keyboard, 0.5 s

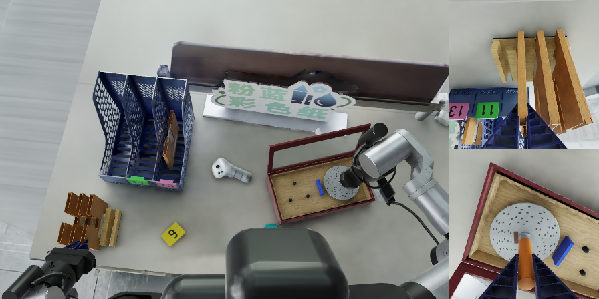R 361 1153 308, 0 100 0, -78 0 -63, 18. L -393 1122 118, 5 84 54, -100 0 10, 10. Camera 1255, 0 94 33, 100 0 0

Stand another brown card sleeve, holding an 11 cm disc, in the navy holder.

R> r21 x18 L> r25 x10
